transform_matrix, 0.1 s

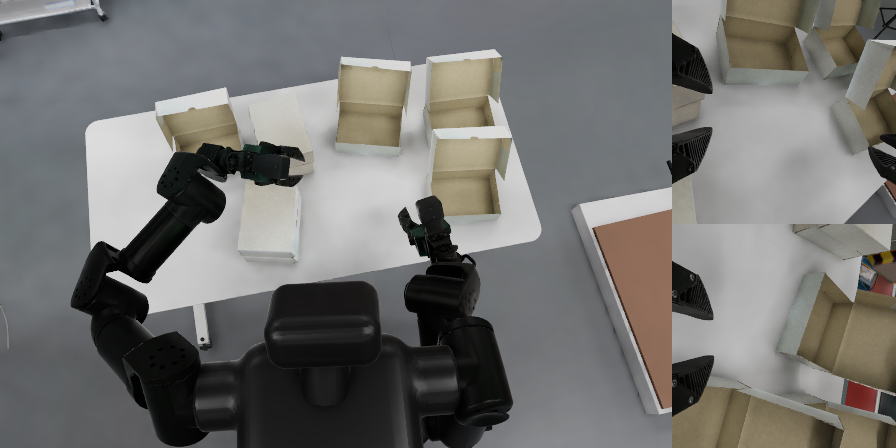R 402 -229 126, 74 10 -66, 22 -97 9, 35. L 507 43 178, 20 -61 -77, -89 21 -40, 34. Camera 4 -26 1320, 30 -1 -95, -7 -100 -1
right matrix: 0.635 0.218 0.741 0.402 0.215 -0.971 0.102 -0.229 0.742 0.094 -0.664 0.126; gripper: 0.035
left matrix: -0.407 -0.890 0.204 0.507 -0.766 0.211 -0.607 0.043 0.498 -0.404 -0.768 0.178; gripper: 0.034

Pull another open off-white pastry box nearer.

right matrix: 0.658 0.157 0.736 0.401 0.154 -0.985 0.072 -0.245 0.737 0.066 -0.673 0.116; gripper: 0.034
left matrix: -0.411 -0.889 0.203 0.512 -0.766 0.216 -0.606 0.032 0.494 -0.404 -0.769 0.180
